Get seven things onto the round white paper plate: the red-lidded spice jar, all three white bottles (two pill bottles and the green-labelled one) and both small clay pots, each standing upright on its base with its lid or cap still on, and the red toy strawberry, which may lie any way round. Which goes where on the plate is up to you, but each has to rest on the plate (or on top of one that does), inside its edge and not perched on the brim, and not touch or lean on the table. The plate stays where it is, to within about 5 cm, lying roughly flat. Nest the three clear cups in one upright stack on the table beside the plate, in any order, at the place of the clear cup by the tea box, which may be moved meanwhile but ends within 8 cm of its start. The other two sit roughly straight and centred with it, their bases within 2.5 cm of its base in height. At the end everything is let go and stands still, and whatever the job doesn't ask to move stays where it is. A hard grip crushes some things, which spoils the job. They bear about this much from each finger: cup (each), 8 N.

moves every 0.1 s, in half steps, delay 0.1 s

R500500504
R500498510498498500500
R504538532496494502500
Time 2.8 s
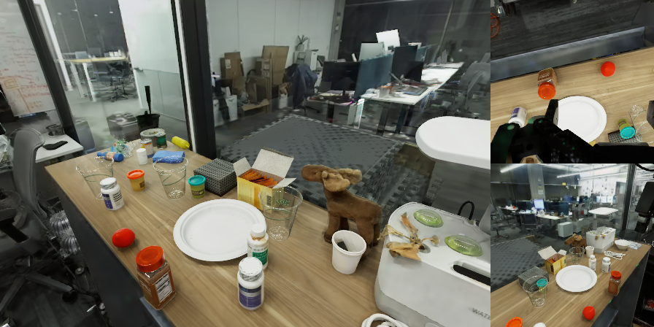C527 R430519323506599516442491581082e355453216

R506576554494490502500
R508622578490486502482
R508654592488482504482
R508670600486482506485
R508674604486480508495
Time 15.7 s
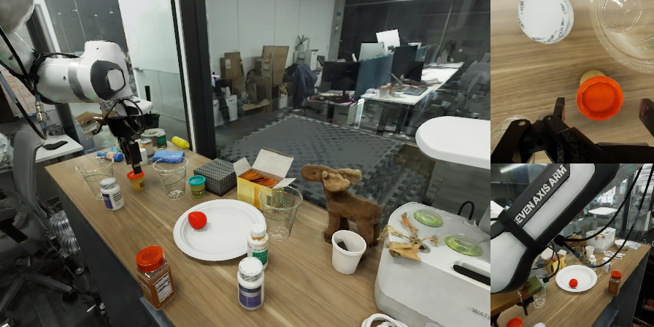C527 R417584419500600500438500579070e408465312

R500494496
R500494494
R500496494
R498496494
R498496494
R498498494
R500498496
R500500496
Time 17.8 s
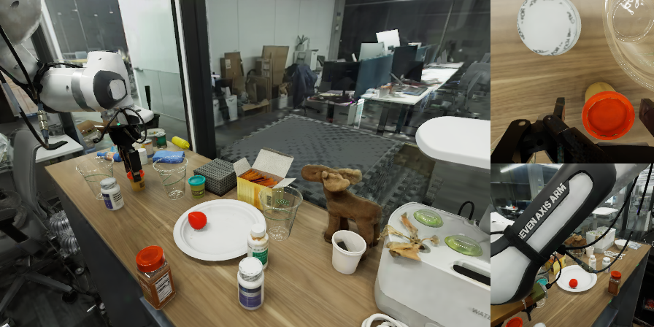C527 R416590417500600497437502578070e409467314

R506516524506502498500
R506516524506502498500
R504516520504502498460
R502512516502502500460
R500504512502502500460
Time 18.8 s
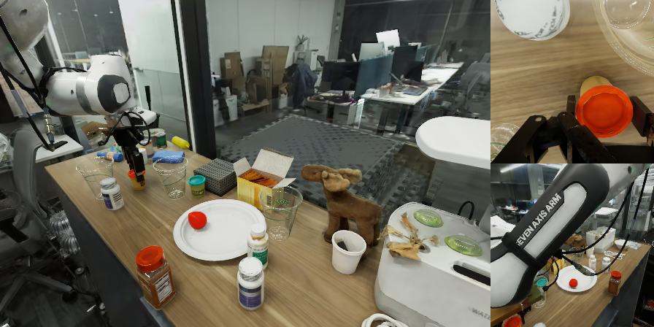C527 R417591421500600501438499578051e409469315

R494374476
R490342474
R490324470
R492320466496502504490
R528354448496504506490
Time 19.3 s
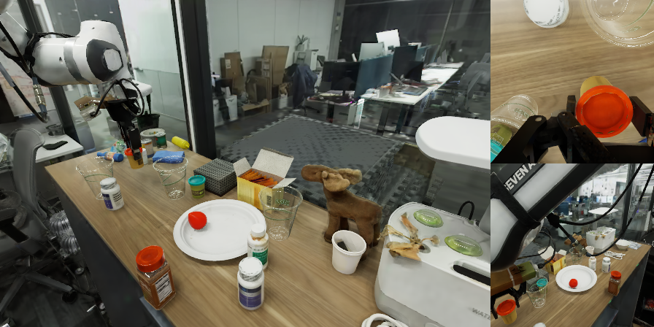C527 R418570422503600502439500579051e408462309

R564392432496508506490
R612438410496512508490
R644472395494516508490
R658490383494518508490
R659494379496520508490
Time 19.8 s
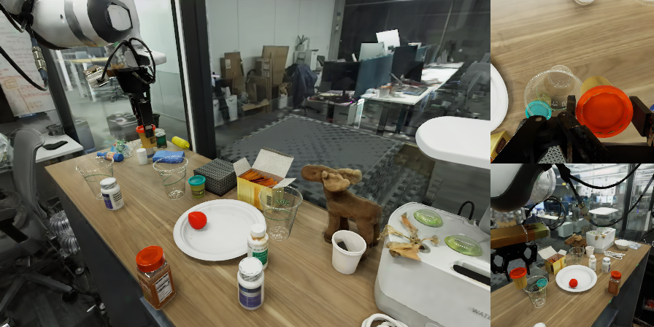C527 R437554414503600501446501584051e409454300

R650490383498520508490
R644486387500520506490
R642490393502520506490
R642496397502518506490
R636532403502518506490
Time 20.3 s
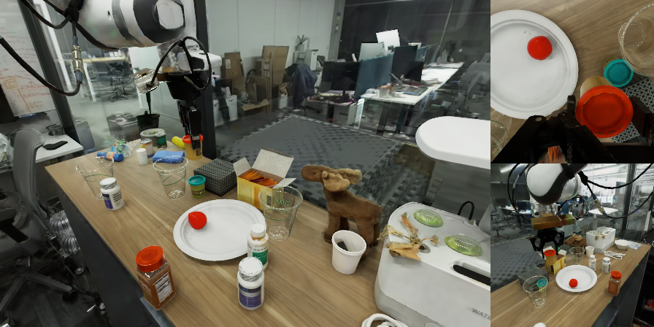C527 R473555395503600499459502591051e418453294

R632564413504518506490
R592602438504512508490
R558630460504508508490
R520628484504502508490
R496614498504500506490
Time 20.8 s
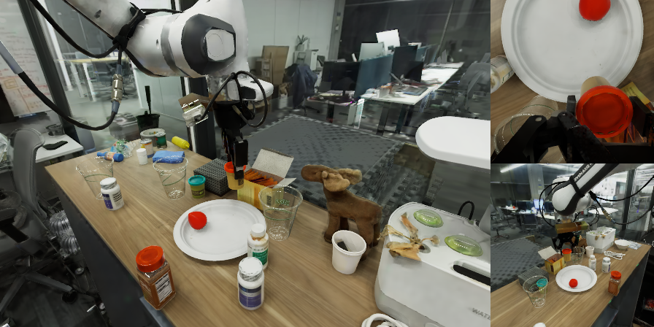C527 R497570380503600498469503595051e427458293

R486574502504500506490
R486538500
R486508498
R488492496
R488488496
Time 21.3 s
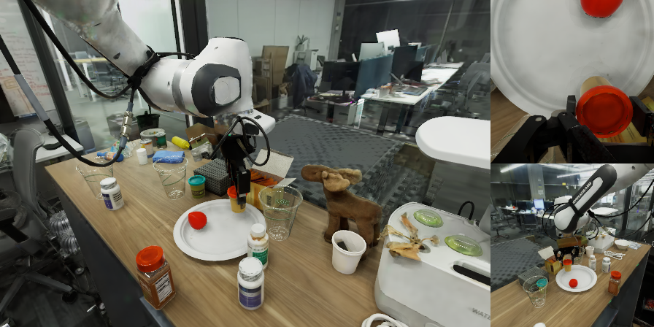C527 R497584381502600498469502595051e431464297

R488488496
R488488496
R488488496
R488488496
R490490494
R490492492
R492496490
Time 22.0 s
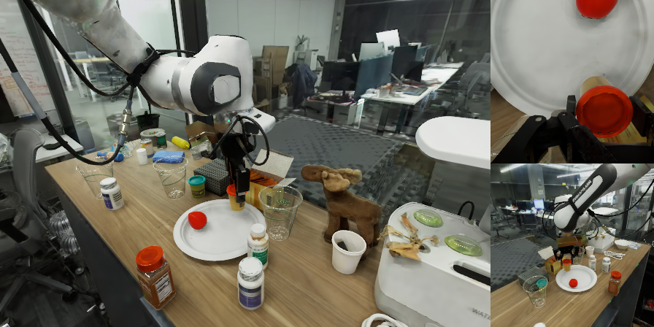C527 R496583381500600500470500595051e430463297

R494498492
R498500494
hold
hold
hold
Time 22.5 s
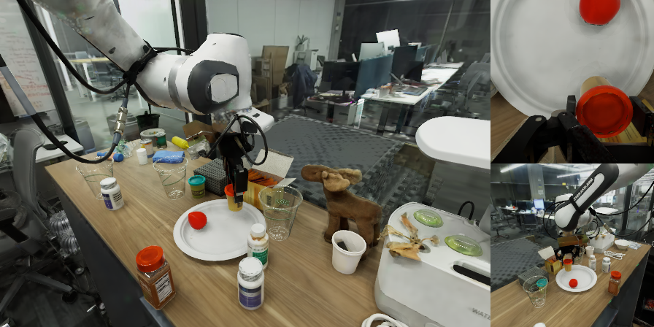C527 R495582380500600500469500595051e430462296

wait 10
R502506502
R502510502
R502526500
R502544500
R502554500
R502560500
R504548500
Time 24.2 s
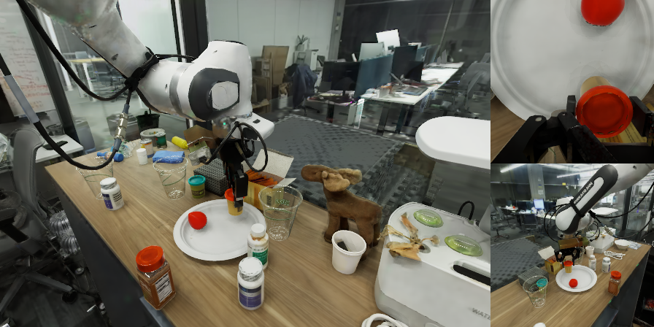C527 R495586380499600500469500595051e431463297

R504534500
R504520500
R506512500
R506508502
R504508500
